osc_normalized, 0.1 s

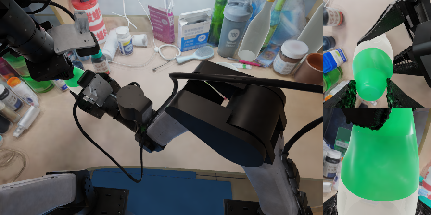R 263 265 175, 46 88 14, 83 -48 28, 61. L 240 263 253, 34 5 -94, -80 -50 -32, 33. Camera -45 7 557, 54 8 -84, 9 -100 -4

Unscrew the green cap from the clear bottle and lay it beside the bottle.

[0.000, 0.000, 0.000, -0.003, -0.003, -0.003, 0.57, -0.001, 0.005, 0.000, -0.085, -0.012, 0.235, 1.00]
